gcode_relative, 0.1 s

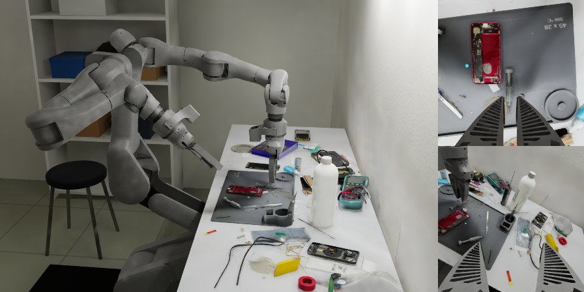R 361 -272 205, 74 0 -67, 31 -89 33, 119. L 556 11 46, 0 1 -100, 17 99 1, 24. Camera 524 -1771 824, -9 93 -34, 100 10 0

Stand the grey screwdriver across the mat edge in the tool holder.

T2 G91 G1 X-0.5 Y-1.1 Z-3.6 A0.0 B0.0 C0.0 S26.1
